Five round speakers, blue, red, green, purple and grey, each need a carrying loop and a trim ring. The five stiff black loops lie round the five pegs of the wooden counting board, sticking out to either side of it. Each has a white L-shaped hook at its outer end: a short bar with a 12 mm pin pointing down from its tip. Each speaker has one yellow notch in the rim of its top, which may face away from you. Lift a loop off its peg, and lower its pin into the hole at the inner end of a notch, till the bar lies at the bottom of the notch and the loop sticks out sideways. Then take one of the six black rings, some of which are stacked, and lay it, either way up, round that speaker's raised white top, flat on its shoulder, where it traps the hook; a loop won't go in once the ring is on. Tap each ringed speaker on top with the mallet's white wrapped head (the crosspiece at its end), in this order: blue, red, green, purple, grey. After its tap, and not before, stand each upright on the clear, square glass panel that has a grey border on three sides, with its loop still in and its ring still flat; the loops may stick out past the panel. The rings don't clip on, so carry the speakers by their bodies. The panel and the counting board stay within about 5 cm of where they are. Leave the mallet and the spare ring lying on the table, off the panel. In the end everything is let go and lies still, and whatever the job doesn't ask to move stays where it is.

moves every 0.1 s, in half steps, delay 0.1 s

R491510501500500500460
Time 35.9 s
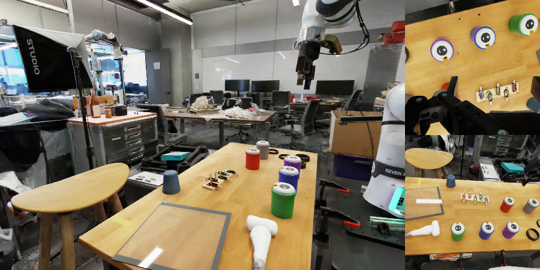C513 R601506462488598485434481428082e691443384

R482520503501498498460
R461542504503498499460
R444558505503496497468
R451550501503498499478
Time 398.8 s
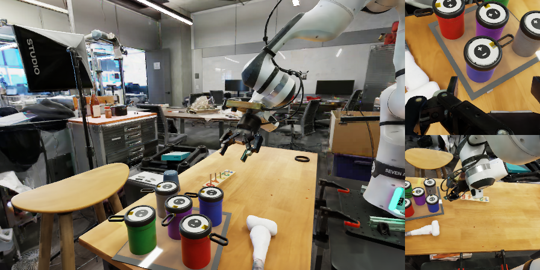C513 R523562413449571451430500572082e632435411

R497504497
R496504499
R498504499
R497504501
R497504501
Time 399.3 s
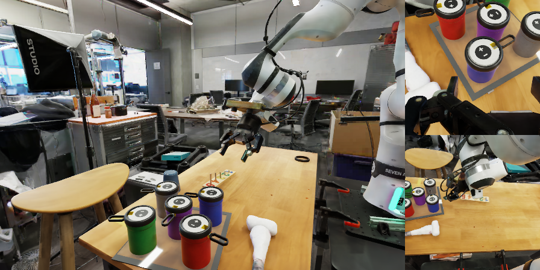C513 R523562412450571451430500571082e633435411

R497504501
R497504501
R497504501
R497504501
R497502501
R497502501
R496500501
R496500501
R495500503
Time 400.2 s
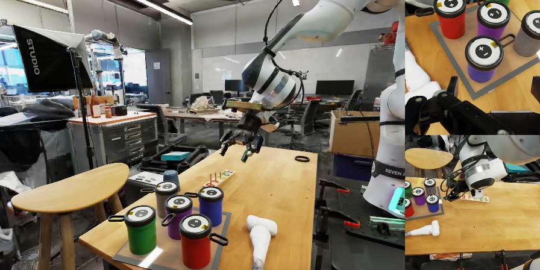C513 R524562412450571451430500571082e632435411

R495500503
R495500503
R495500503
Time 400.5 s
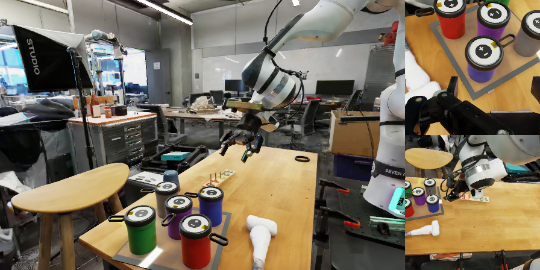C513 R523562412450571451430500571082e632435411

done
